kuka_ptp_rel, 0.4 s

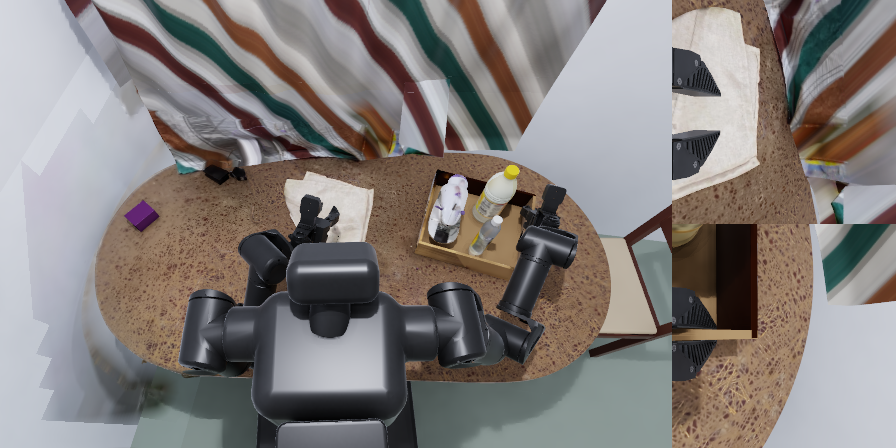R joints -3 -31 -37 -96 -14 63 20, 474 -658 57, 68 -24 -69, -33 -94 1, 9. L joints -4 3 -21 -144 34 86 36, 442 11 149, 77 -23 -59, -31 -95 -3, 33. Camera -170 -11 1206, 47 0 -88, -2 -100 -1

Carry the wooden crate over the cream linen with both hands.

R: PTP_REL {A1 0.77, A2 4.74, A3 -0.65, A4 -6.79, A5 0.28, A6 3.56, A7 -4.01}
R: GRIP(0.0)
L: PTP_REL {A1 -6.56, A2 -1.57, A3 -4.46, A4 10.69, A5 29.46, A6 -2.04, A7 29.44}
L: GRIP(32.0)
